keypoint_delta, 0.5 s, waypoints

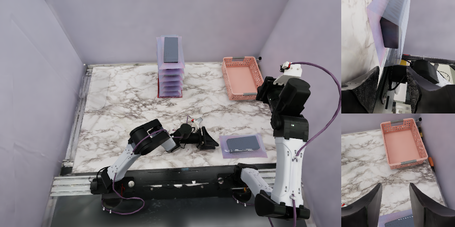R 384 588 448, 14 30 94, 99 0 -15, 43. L 235 918 332, 99 16 6, 16 -99 2, 42. Camera 959, 1 87 49, 100 -1 0

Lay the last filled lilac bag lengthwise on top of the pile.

R500500500504500499495500501 L528498501501494500500503500
